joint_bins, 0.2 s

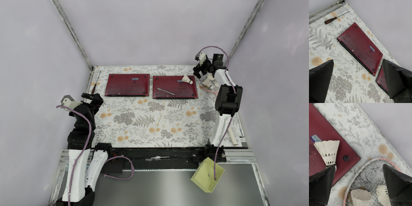R joints -7 126 103 -18 -36 -47, 585 -293 146, 69 52 -51, 70 -65 29, 83. L joints -4 28 49 -36 -26 -45, 220 344 314, 90 38 -22, 43 -66 61, 87. Camera -185 6 982, 50 2 -86, 0 -100 -2

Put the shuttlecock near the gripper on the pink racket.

133 136 143 114 124 119 245 128 128 128 128 128 128 255
